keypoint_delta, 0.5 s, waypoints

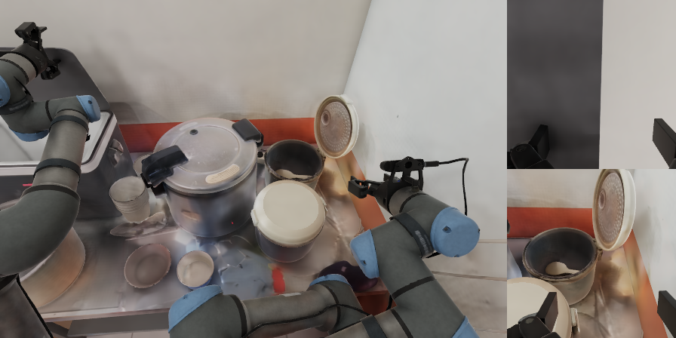R 323 548 476, -5 52 86, 100 -3 7, 88. L -629 345 848, -6 5 100, 0 -100 5, 87. Camera 999, 1 73 68, 100 -1 0

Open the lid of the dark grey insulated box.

L508493532500496499500505499
